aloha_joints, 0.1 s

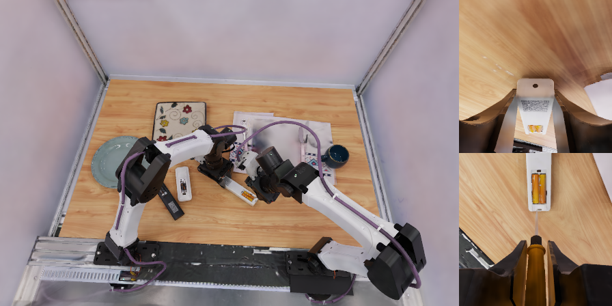R joints 43 72 55 -47 -7 -11, 187 -117 124, 24 38 -89, 83 -56 -2, 18. L joints -41 123 89 -56 6 -98, 269 4 16, -8 -7 -99, 84 -54 -3, 35. Camera -106 -17 937, 47 1 -88, 4 -100 1
[-0.711, 2.146, 1.545, -0.978, 0.105, -1.705, 0.38, 0.750, 1.254, 0.957, -0.813, -0.126, -0.187, 0.19]

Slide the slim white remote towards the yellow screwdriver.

[-0.722, 2.129, 1.518, -0.946, 0.106, -1.719, 0.26, 0.750, 1.256, 0.957, -0.812, -0.124, -0.185, 0.00]
